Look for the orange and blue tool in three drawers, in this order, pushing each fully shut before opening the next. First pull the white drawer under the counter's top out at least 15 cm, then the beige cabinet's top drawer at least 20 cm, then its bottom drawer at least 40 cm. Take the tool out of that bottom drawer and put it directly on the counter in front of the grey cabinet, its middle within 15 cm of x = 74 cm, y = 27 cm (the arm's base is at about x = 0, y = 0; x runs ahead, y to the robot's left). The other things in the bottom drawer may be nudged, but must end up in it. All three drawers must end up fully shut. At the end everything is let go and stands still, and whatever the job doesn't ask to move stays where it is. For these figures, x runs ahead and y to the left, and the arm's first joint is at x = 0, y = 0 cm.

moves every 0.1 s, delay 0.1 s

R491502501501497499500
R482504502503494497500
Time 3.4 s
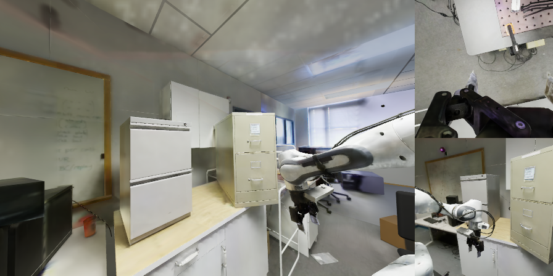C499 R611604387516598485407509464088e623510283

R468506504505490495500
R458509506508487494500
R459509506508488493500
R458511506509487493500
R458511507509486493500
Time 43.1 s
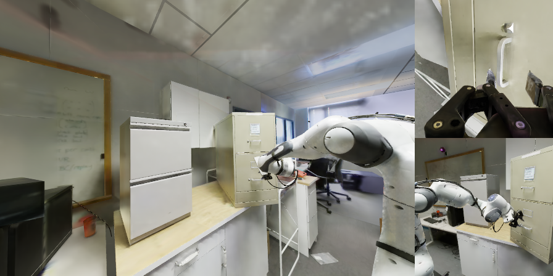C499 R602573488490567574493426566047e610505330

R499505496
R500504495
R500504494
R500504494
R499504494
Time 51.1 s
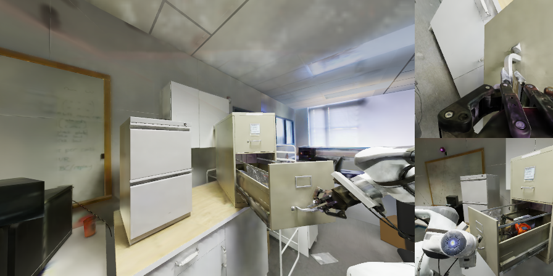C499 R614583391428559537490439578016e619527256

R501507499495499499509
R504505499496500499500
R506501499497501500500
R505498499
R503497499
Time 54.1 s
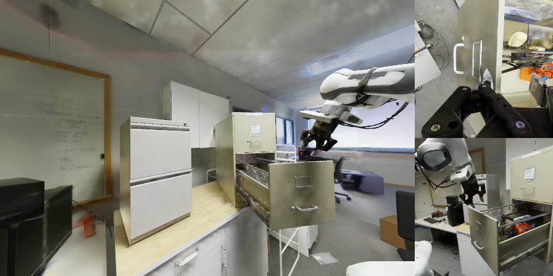C499 R619521399472589536487459590060e610514272

R503500546499504491500
R502502549498504491513
R504503551498504490513
R504503556498504489513
R502502548498503491500
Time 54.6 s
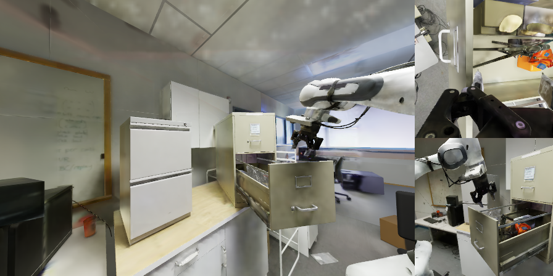C499 R621522414484593533487465593078e609508284

R502505549498502493507
R503507551498502494507
R503509555498502493505
R502507547499501495500
R501510549499501496500
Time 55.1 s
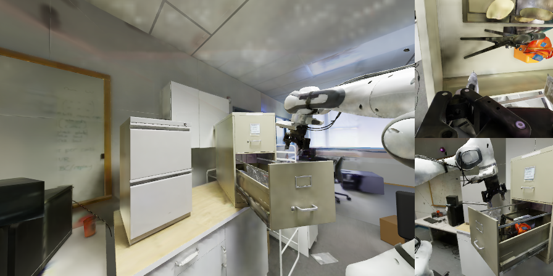C499 R621525428493596528487471595087e609504299

R501512550
R501515553499500498500
R501513545
R501513545499499498500
R501512544
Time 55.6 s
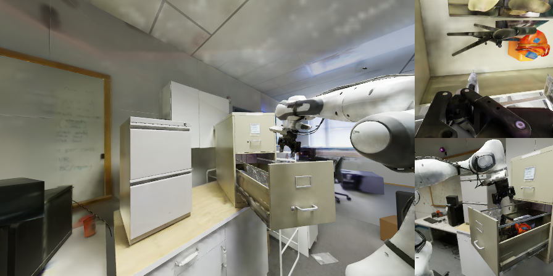C499 R622531442496597525488475596087e610503313

R500511542500499499500
R499510539
R499508535
R499507531501499499500
R499505526
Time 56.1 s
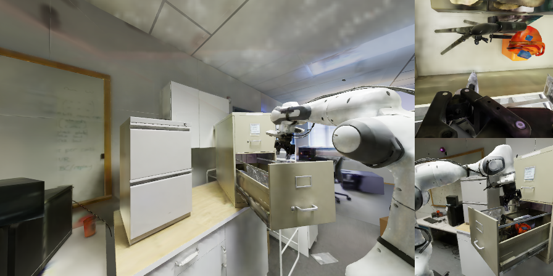C499 R623535453497598522488478597087e611504324

R499504523
R498503521
R498503520501499500500
R498503520
R498504519
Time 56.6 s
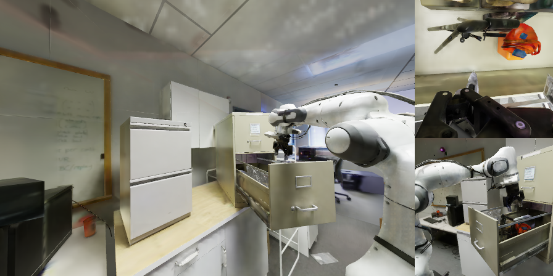C499 R623537457497598521488479597087e611504329

R498503515
R498502512
R498501509
R498500507
R498500507
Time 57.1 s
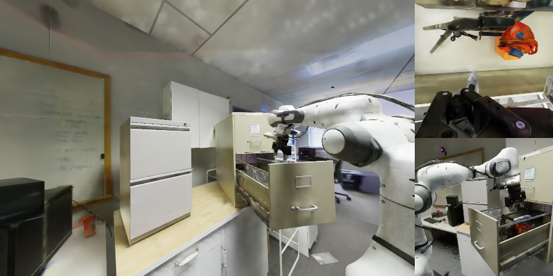C499 R623538460497598521488479597087e611505331

R498501507
R498501506
R499501505
R501501504
R501500503
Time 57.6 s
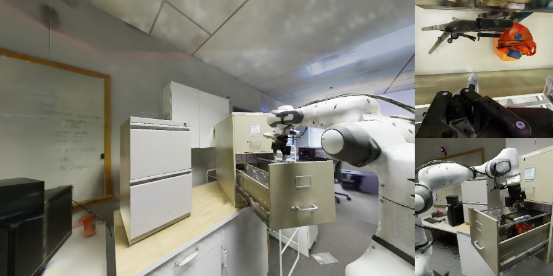C499 R622538461497598521487479597087e611505332

hold
hold
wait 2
R500507506498499500500
R501513512497499500500
R502524521494499500500
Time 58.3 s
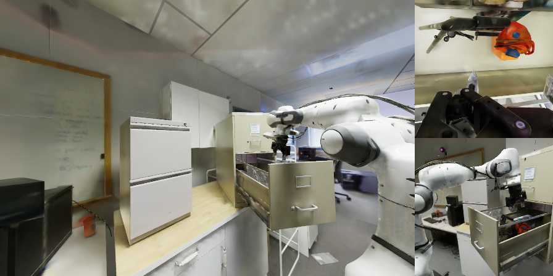C499 R623538462498598522487478597087e611506334

R504531529492499499500
R504532530491499499500
R505534530490499498500
R505534528489500498500
R505531525489500497500
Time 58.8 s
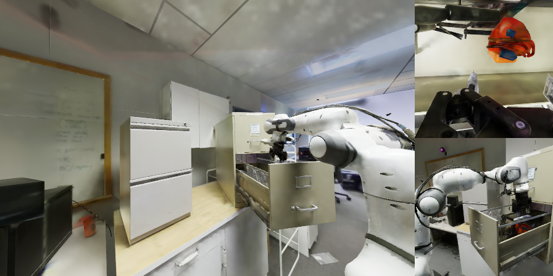C499 R624550472497599515487485598087e613510346

R504531521489500497500
R503530517489500497500
R501521510491500497500
R500519506492500497500
R499516502493500497500
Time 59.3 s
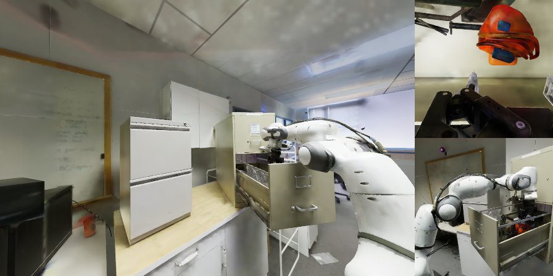C499 R626563480498600504487495599087e614519361

R499514499493500497500
R499512497493500497500
R499510496494500497500
R499508496494500497500
R499507495495500497500
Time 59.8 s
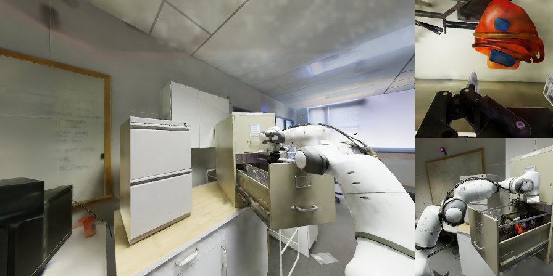C499 R626569482499600499486501599087e614523366

R499507495495501497500
R499507494495501497500
R499507494495501497500
R499504494495501497500
R499501494496501497500
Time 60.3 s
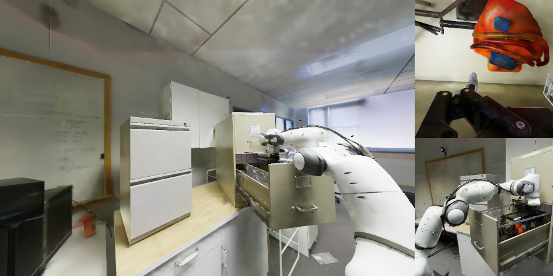C499 R626573482499600496486504599087e615524368

R499499494497501498500
R499498494497501498500
R499497494497501498500
R499497494497501498500
R499498495498501498500
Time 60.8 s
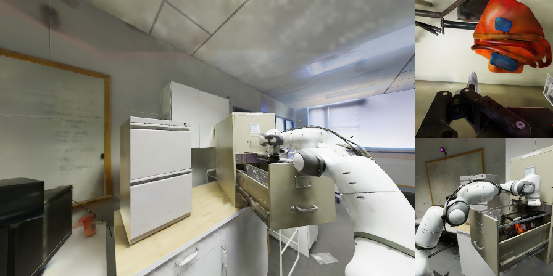C499 R626573481499600494486505599087e614525369

R499499497
hold
hold
hold
hold
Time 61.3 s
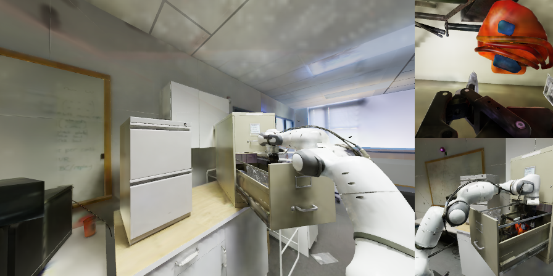C499 R625573481501600493487507599087e614525369

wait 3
R500506500
R500511500
R500518500
R500523501
R500525502
R500526502
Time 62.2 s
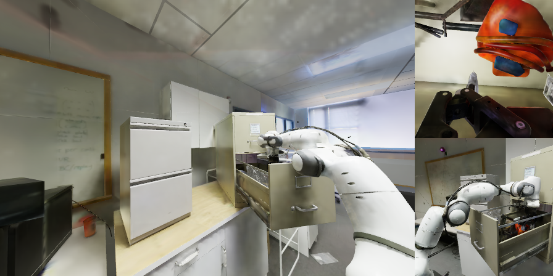C499 R625577480501600491487509599087e614525369

R500524501
R500523500
R499519499
R499516498
R499510498502501500460
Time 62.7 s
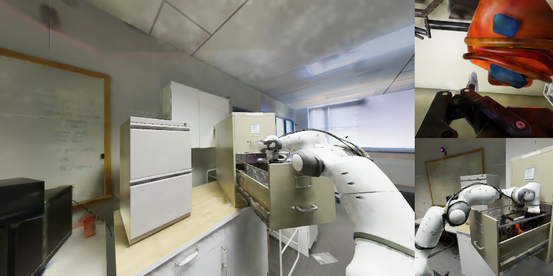C499 R626585481501600491487509599087e614525369

R499505497502501500460
R499501498503500500460
R499500498503500500460
R499500498503500500460
R499500498503500500460
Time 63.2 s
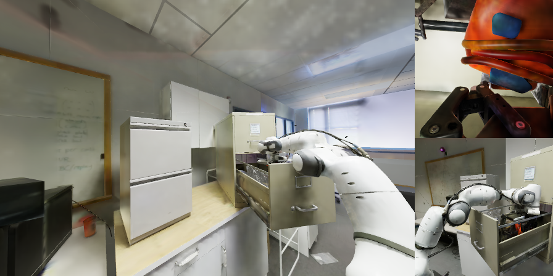C499 R626587481501600491488509599059e614525369

R499500498502500500460
R498501497501500500460
R499501497
R499501497
R499501497
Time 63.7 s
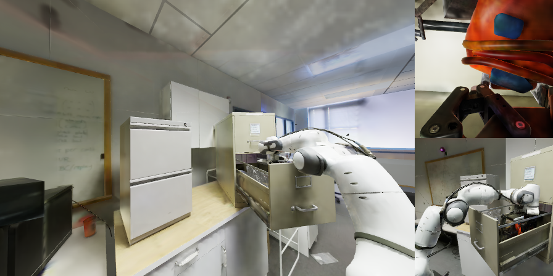C499 R626587481501600494488507599059e613523367

R499501497
R500495501502499499490
R501489504505498499490
R503483507509497498490
R505477509511497497490
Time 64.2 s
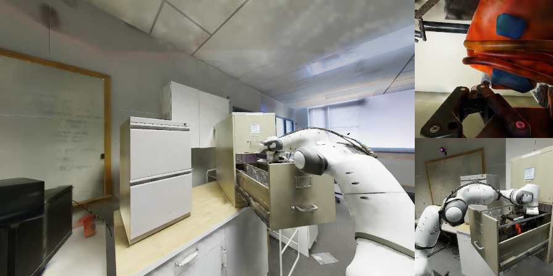C499 R625587482501600496487505599058e613522365

R507472509512496497490
R508467509513496497490
R508460507513495497490
R508454505513494497490
R507446500511493498490
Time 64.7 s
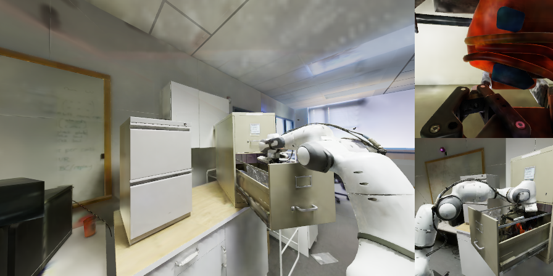C499 R627580485504599509486491599058e613517359

R505440496510492499490
R505438494509492500490
R504440494508492500490
R502456496505494501490
R501472498502495501490
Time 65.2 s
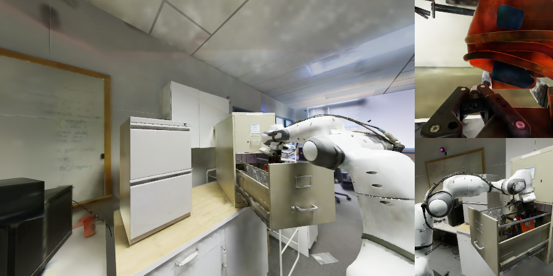C499 R628562484506598521480481596058e612513352

R500485500500496502490
R500490502500496502490
R500491503500496502490
R500490504500497502490
R500490504
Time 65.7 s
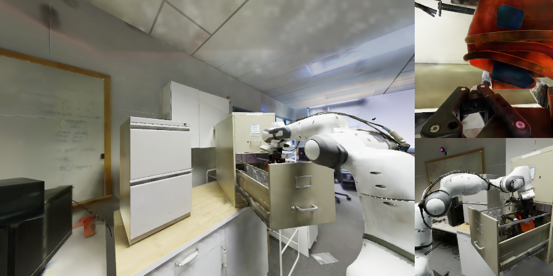C499 R628559482505598521478480596058e612512350

R501490505
R500492505
R500496505
R500500504
R499502503
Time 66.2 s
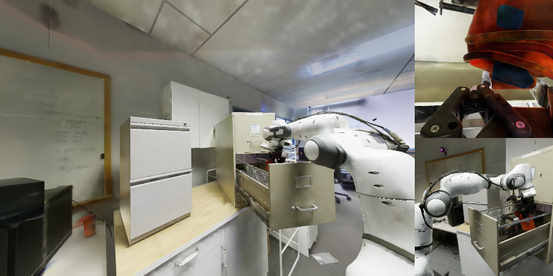C499 R629556483503598522477480595058e613512351

R499502501
hold
hold
R499498499
R499498498
R500499498
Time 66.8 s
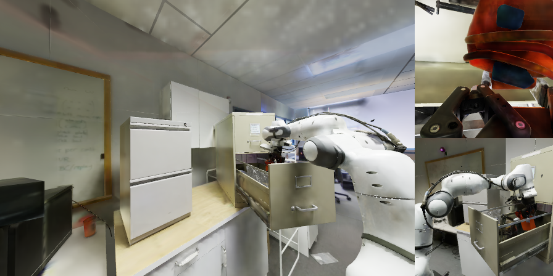C499 R628556484503598522477480595058e613513352

R500500498
R500500498
R500500498
hold
R499488492502500501490
R498475485503500502490
R495456475506499504490
R493441465507499505490
R492433459508498506490
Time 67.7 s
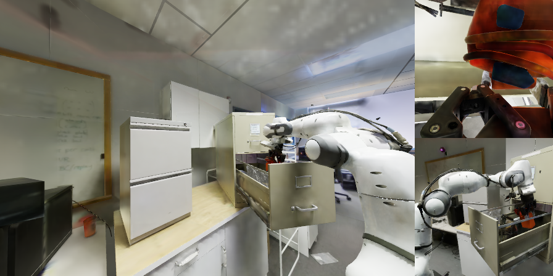C499 R628549481501597525478476594058e613511348

R491431455508497506490
R484436455507495507490
R478441457507493508490
R471457465504490507490
R467471473502488507490
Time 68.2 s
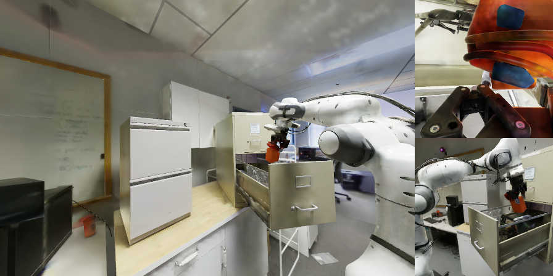C499 R621521465492594534476465591058e612506334

R464481480501487506490
R471490490500490505490
R468495494499489504490
R464498496498487504490
R458498495498485505490
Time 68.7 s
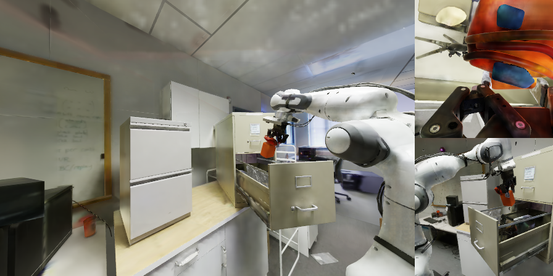C499 R609514456480593532465463586058e611504328

R467498499499489504490
R466499500498488504490
R464501500498487505490
R458502500497485505490
R467502503498489504490
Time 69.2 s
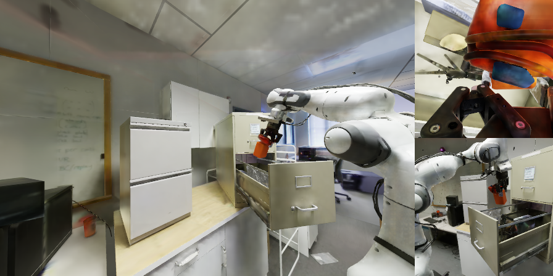C499 R594513451471593524453464581058e610504329

R466502503497489504490
R463502503497488504490
R458503501497486505490
R465502504498489504490
R464505503497489504490
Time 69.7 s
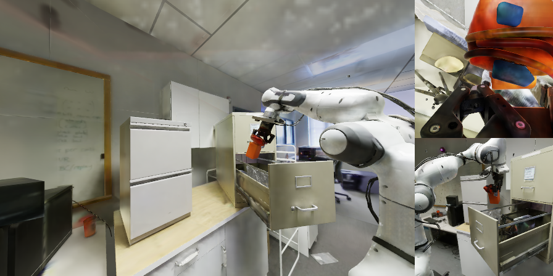C499 R579514448463592515442465573058e609505333

R462507502497489504490
R457508500496489504490
R465507502497491503490
R464509502497492503490
R462511501497493502490
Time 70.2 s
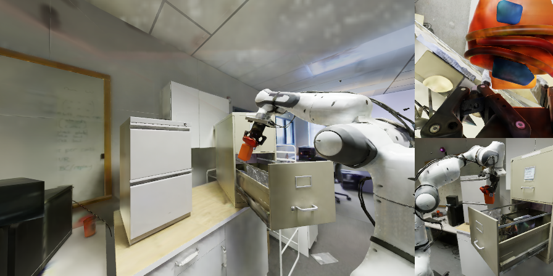C499 R565517445459591505433466566058e607506336

R458514500497493502490
R465512501497494502490
R464515501497496502490
R463518501497497501490
R459521499497498501490
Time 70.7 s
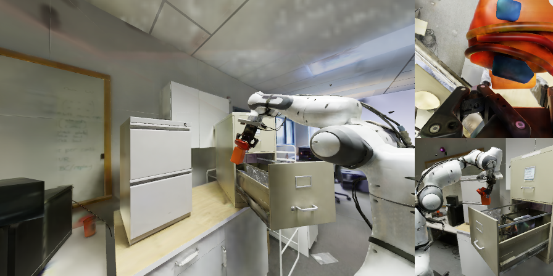C499 R552521442458591498427468560058e604507339

R464519501
R464522502498501500490
R463525503498503499490
R460529502498504498490
R467525504499504498490
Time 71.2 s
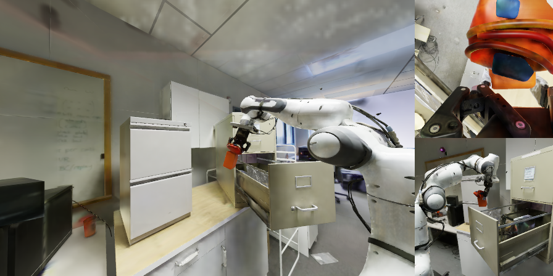C499 R539527438459591492423470557058e602508340

R468528504499505497490
R468531504500506496490
R466535503500507495490
R471530504500507495490
R470532503500507495490
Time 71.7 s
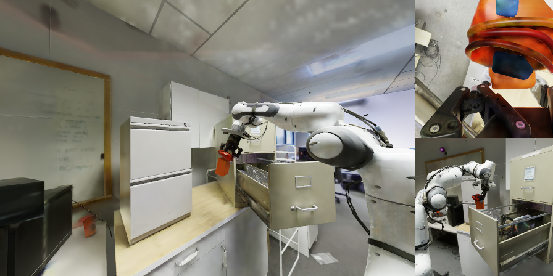C499 R526536436462592489422475558058e599508340

R470533503500508495490
R467536502501509494490
R472531503501508495490
R471532502501508495490
R470533502501508494490
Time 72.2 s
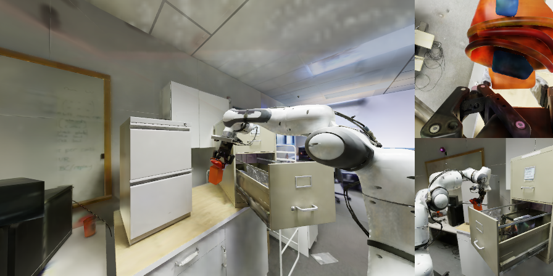C499 R515546433467594489424480562058e596509340

R467536502501508494490
R472531503501507495490
R470533502501507495490
R469534502501507495490
R466536501501508494490
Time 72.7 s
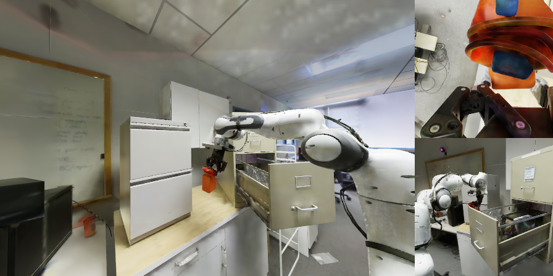C499 R505556431472595489426486565058e592510342

R471531502501507495490
R469532502501507495490
R468532502501507495490
R464534502501507494490
R469528503501506495490
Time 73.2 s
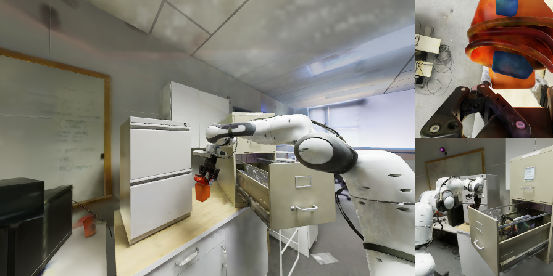C499 R495567428478597488428492569058e588513346

R466529503502506495490
R464530504502506495490
R461533503502507495490
R465527504502506496490
R464529504501506496490
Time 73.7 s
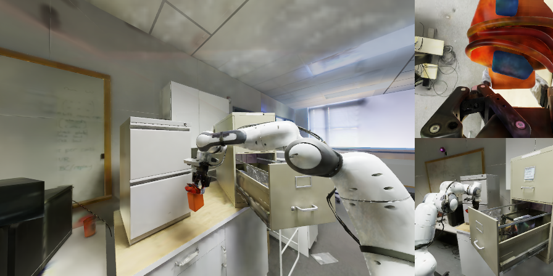C499 R485577425484598487431498573058e581517350

R463530503501506496490
R460533502501506495490
R465528503502505495490
R465531502502505495490
R466533502501505495490
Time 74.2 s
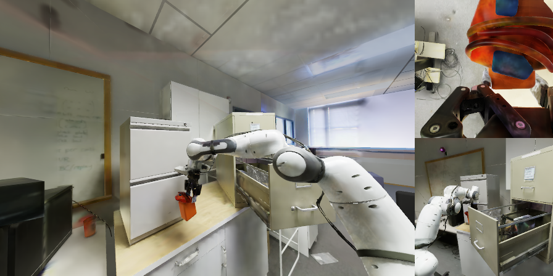C499 R474588423488598486434503575058e573524355

R465536501501505495490
R472529502501504495490
R474533503502504495490
R475536503502504495490
R481529503502503496490
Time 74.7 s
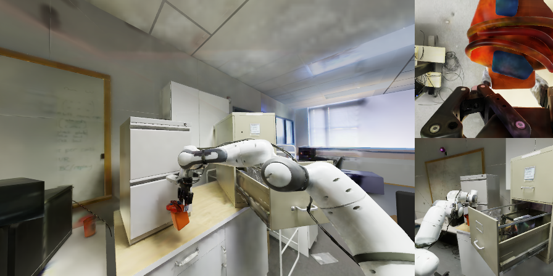C499 R464599422491599485437506578058e565533359

R481534503502503496490
R481538504502502497490
R481542505503502497490
R480545506504502498490
R483538507504502499490
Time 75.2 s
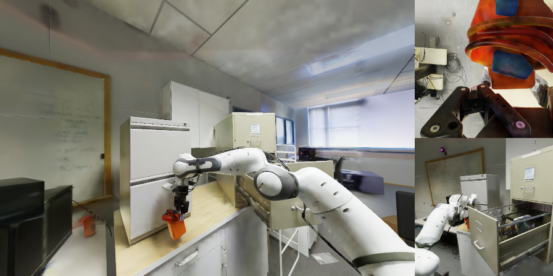C499 R459611422494598483439509578058e560540361

R487530506504502499490
R491522505504502499490
R492517505505501499490
R493517503504501499530
R493517503504501499530
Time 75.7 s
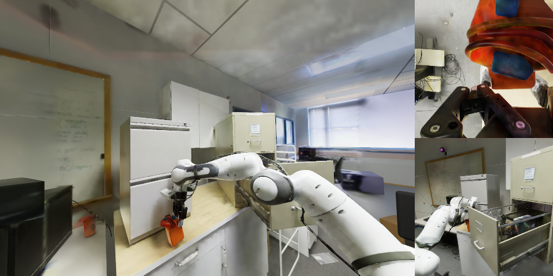C499 R457618423493598483439509579058e557544362

R494517503504501498530
R494517502504501498522
R495518501504501498513
R496519501503501498505
R498519501503501497500
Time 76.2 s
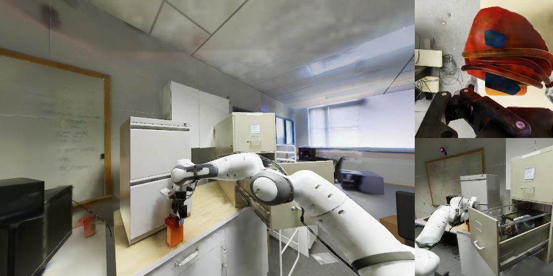C499 R455618423493599485439507579088e557544362

R500515501502501498500
R501508501
R501501501
R502498501
R502497501
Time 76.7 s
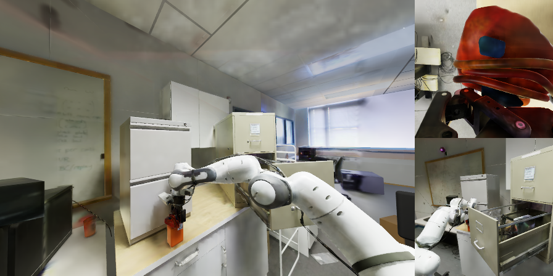C499 R455623423495599487440507580088e556546362

R502497501
R504492503
R507487504
R510476504
R513466503
R515458498
R518453493498498498500
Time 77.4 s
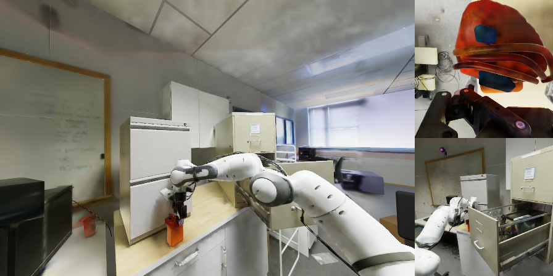C499 R456617426493599489441504581088e557544361

R516465490497498498500
R512478490497498498500
R508491491496498498500
R507499491496498498500
R507502492496498498500
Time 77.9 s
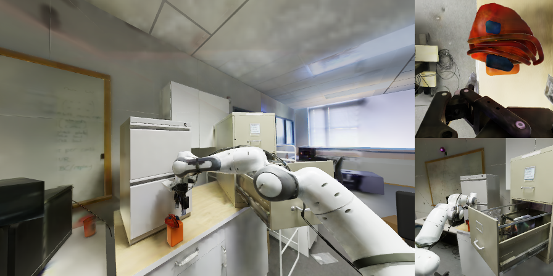C499 R458606426493599491441503581088e559539360

R506501492496498498500
R504501493496498499500
R502500495497498500500
R499499497
R498498498
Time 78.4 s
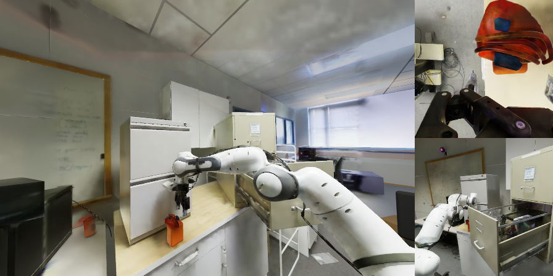C499 R461607425495599488441507580088e559539360

R498498499
R498498500
R498498500
R498499500
hold
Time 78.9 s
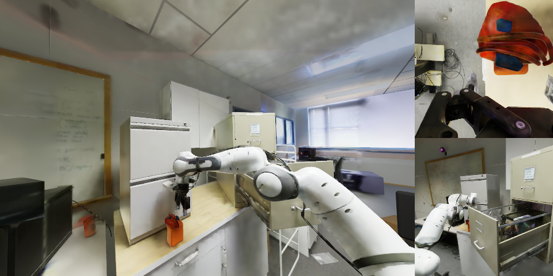C499 R460606424495599487440507579088e559539360

hold
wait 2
R510495495502501500495
R521488490503502501495
R533481484505503501487
R542475479506504502491
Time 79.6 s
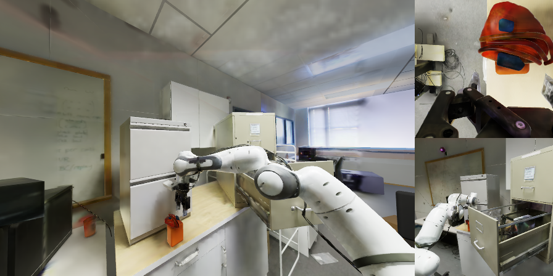C499 R462605424494599487440507580082e561536359

R548473474507505501494
R543480476506505501500
R545483475507506501492
R546486475507506501491
R549485475507507502493
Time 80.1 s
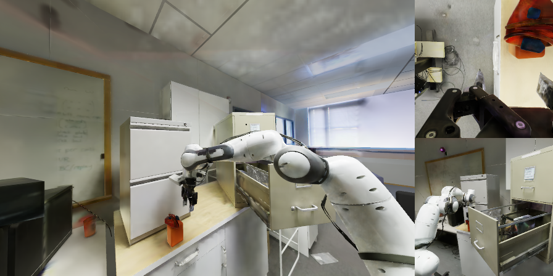C499 R472595418493599493441502581069e573521349

R542488479506507502500
R544486479507507502491
R545485479508507502491
R548483477508508502493
R542487481507507502500
